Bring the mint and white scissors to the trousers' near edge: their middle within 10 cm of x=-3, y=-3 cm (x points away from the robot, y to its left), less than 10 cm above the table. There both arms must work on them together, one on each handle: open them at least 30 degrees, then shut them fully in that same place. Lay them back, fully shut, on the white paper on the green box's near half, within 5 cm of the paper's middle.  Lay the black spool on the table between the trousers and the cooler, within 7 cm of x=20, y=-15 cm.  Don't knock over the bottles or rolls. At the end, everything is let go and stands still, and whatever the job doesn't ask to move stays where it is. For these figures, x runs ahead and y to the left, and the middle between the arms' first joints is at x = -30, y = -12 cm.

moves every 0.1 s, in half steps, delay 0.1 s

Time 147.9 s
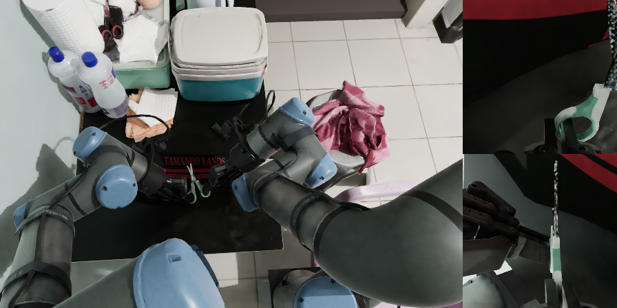C571 R493723305433561458556579526005 L481733300559578479581442509006

R502496504497494498495 L495502503506506502494
R503496502496494499495 L495502503506508502494
R502496504494492498495 L493502505505508504494
R502496504494492498495 L495502503505508504494
R501498506495492496495 L493502505507508503494
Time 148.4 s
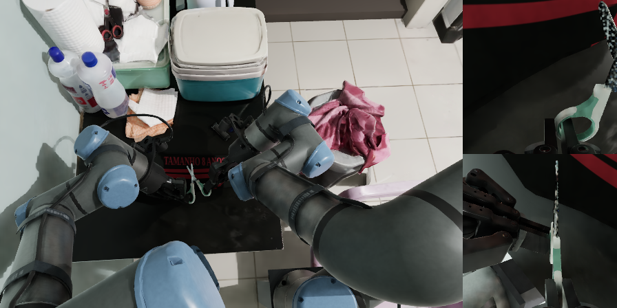C571 R493722306437561452556579526005 L480733301556580479582443503006

R502498504494492498495 L493502505507508503494
R502498504494492498495 L495502503506508502494
R503498502494494498495 L496502502503508502494
L496502502
hold
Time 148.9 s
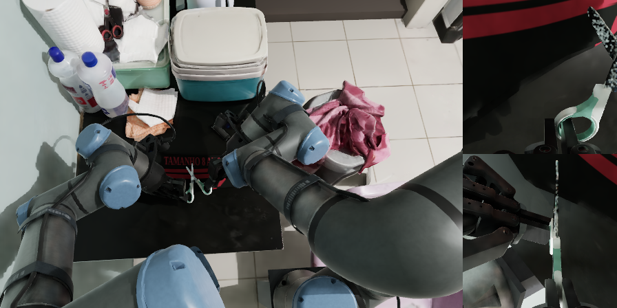C571 R494721306441560446556579525005 L479734301553582479583445495006

hold
hold
R497504495509512505495 L506496499493488497494
R493508489518522507495 L512492494485476493494
R491512485522532510495 L520490491478466490494
R490512484521532509495 L520490491478468490494
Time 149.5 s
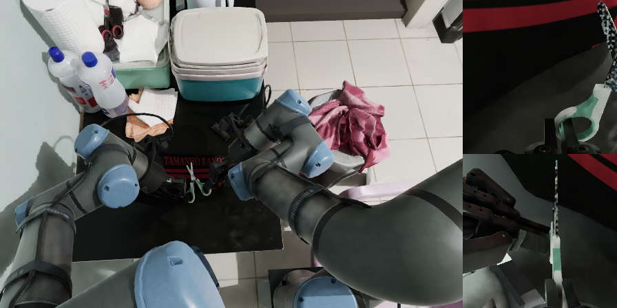C571 R493722306434561456556579526005 L480733301557579480582443506006

R490512487518528509495 L519490492479472491494
R492510488517524508495 L516492492482476491494
R493508492512516504495 L511494496488482493494
R497504495507512503495 L508496496491488495494
R497502498 L504498498496494499494
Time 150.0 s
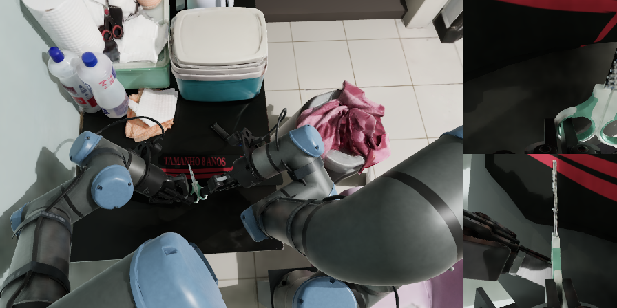C571 R491724303424561478556579526005 L483731300566573481575440529006

L504498498
R500502497500500500516
R501500498500500500516 L504500498
R501500498500500500516 L504500498
R501500498498500499506
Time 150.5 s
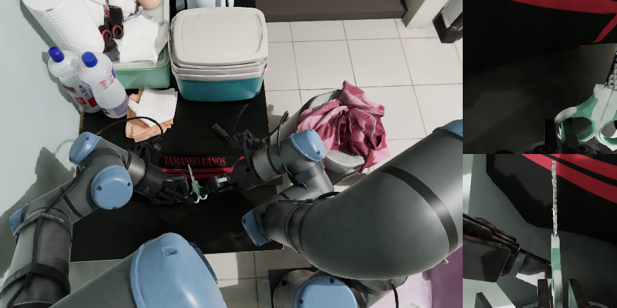C571 R491724303423561480556579526018 L484731300566572481574440531006

R509494502
R517486504
R513486506
R512488504
R513490506
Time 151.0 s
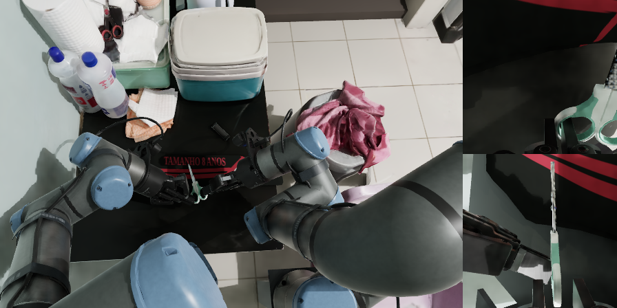C571 R493723304424561480556579525021 L484731299566572481574440531006

R516486505
R518484507502500501512 L499488507
R521480506502500501512 L498478512
R525478507502500501519 L498470516
R525478507500500500509 L498472516
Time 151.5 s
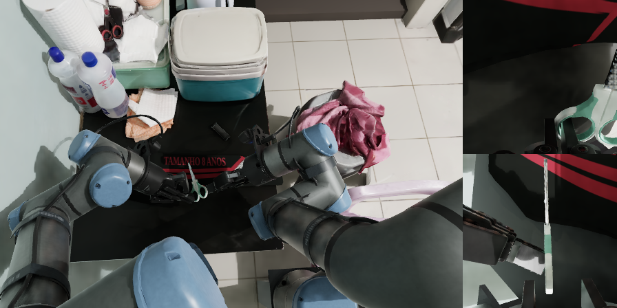C571 R497719305423561480556579525033 L484729300567572481574440531006

R525480507500500500516 L499472517
R524478509500500500509 L499472517
R516486505500500500508 L498480512
R507492503 L498490506
hold
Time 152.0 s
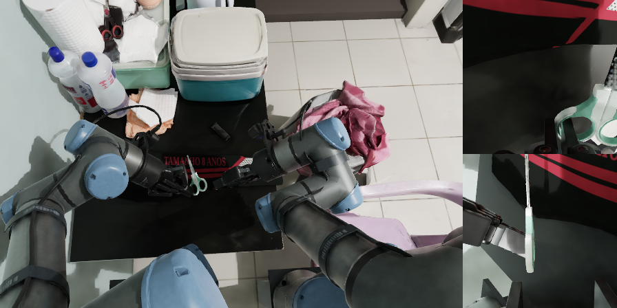C571 R502716306424561480556579525050 L484723303567572481574440531006

hold
hold
L488498508503506502494
L458490530512524514494
L419478566522550530494
L385458608531572545494
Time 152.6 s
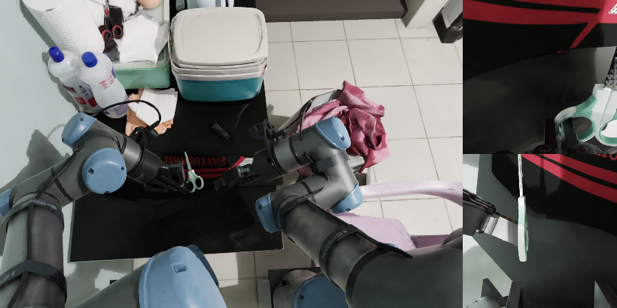C571 R502715306424561480556579525050 L479722307561577479579443522006

L368438646536584554494
L371414674536588557494
L390396686533586557494
L416386679527576552494
L444396650522558543494
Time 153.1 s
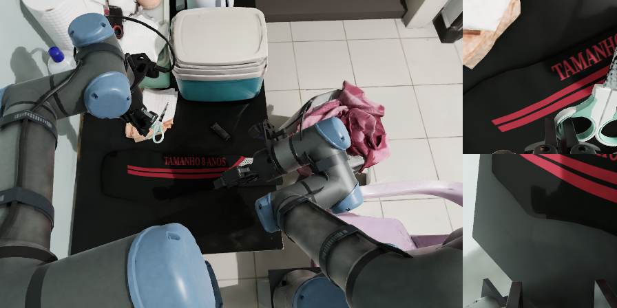C571 R502715306424561480556579525050 L452704342507598480587484454006

L470428599514536527494
L488468544507516513494
L497494510
hold
hold
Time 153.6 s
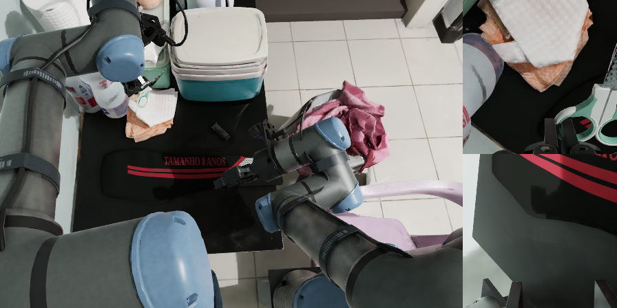C571 R502715306424561480556579525050 L446692359487599489576503435006

hold
L497500510499504502495
L486498543496512505495
L473494588493522512495
L464498628489532520495
L462504654487538523495
L467514663484542523495
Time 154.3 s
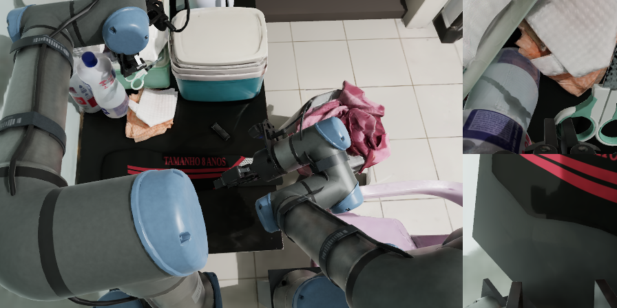C571 R502715306424561480556579525050 L441692375477596487565506425005

L472522660484540523495
L483530640485536522495
L491530611488528518495
L498522570491520511495
L499510530496510505495
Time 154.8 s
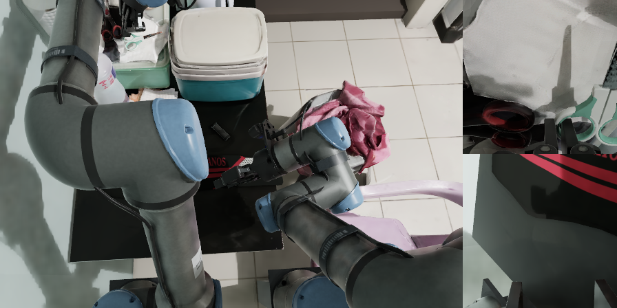C571 R502715306424561480556579525050 L437697407458590486541505409005

L499502507
hold
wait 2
L500504500
L500510500
L500516500502502501495
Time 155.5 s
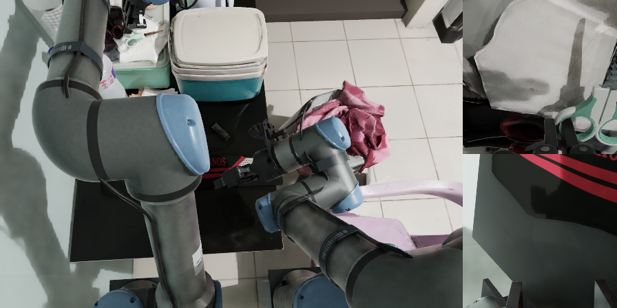C571 R502715306424561480556579525050 L437698409456589487538505408005

L500518500
L500520500
L500516500
L500518500
L500518500
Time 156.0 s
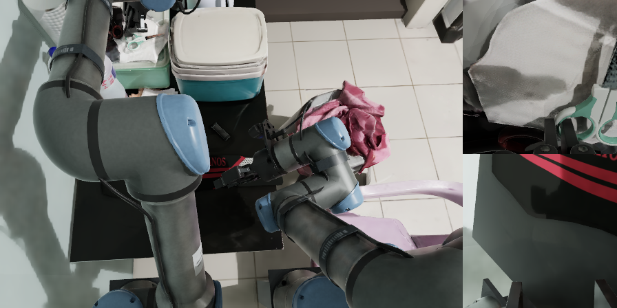C571 R502715306424561480556579525050 L436702409456589488538506408005

L500512500499502502514
L501510498499502502510
L500506497499502502510
L498504499
L500492500
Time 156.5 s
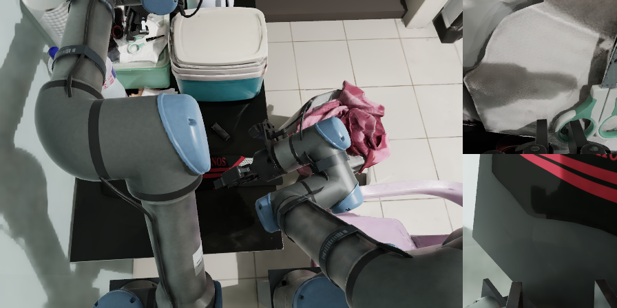C571 R502715306424561480556579525050 L437703409455588488537506407015

L500478500
L500468500
L500466500
L500464500
L500464500
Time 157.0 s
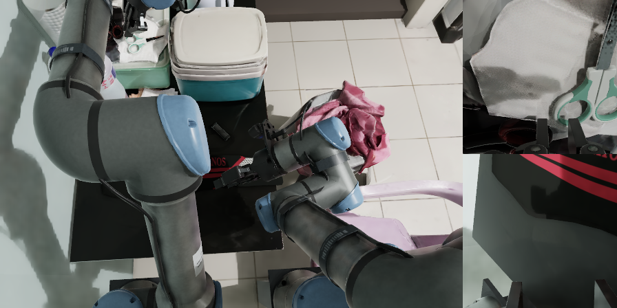C571 R502715306424561480556579525050 L436699409455588487537505407015

L500464500501500498511
L499464502501500498511
L499464502500500500533
L499464502500498500524
L500476500500498500522
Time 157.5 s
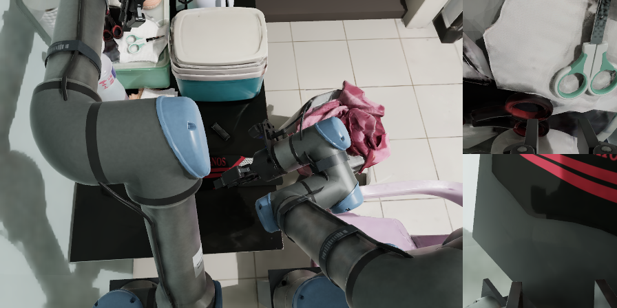C571 R502715306424561480556579525050 L436691409455589487537505407034

L502490501500500500509
hold
hold
hold
hold
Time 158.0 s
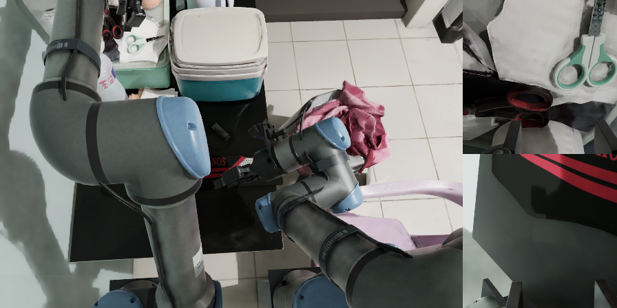C571 R502715306424561480556579525050 L437689409455589487537505407050

hold
hold
hold
hold
hold
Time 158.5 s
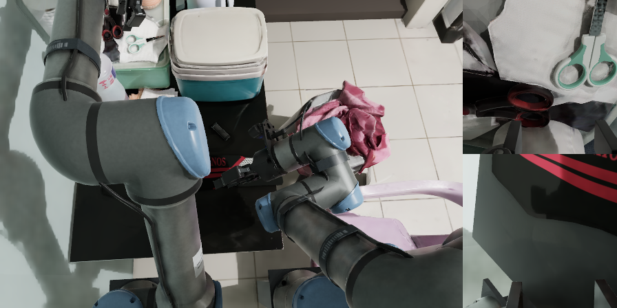C571 R502715306424561480556579525050 L437689409455589487537505407050

hold
hold
hold
hold
hold
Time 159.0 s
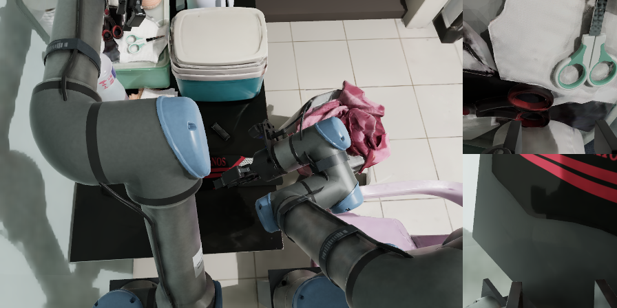C571 R502715306424561480556579525050 L437689409455589487537505407050

done
